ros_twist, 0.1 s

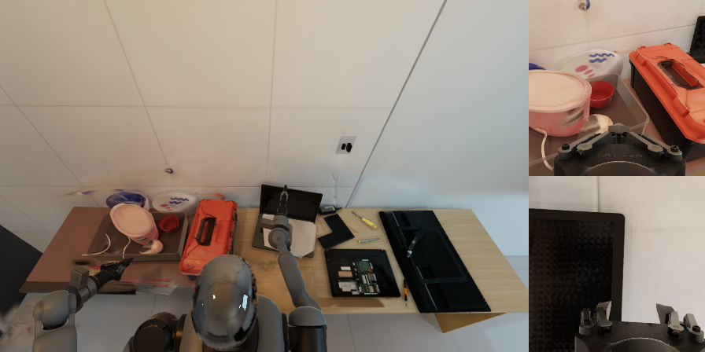R 676 -213 263, 98 -18 -5, 5 -1 100, 62. L 301 454 268, 76 -30 -58, -37 -93 -1, 0. Camera -126 -61 1269, 67 -3 -74, -2 -100 3

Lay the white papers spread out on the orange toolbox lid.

right_twist: {linear: {x: -0.243, y: -0.046, z: -0.113}, angular: {x: 0.09, y: 0.32, z: -0.02}}
right_gripper: {position: 0.040}
left_twist: {linear: {x: 0.000, y: 0.000, z: 0.000}, angular: {x: 0.00, y: 0.00, z: 0.00}}
left_gripper: {position: 0.000}
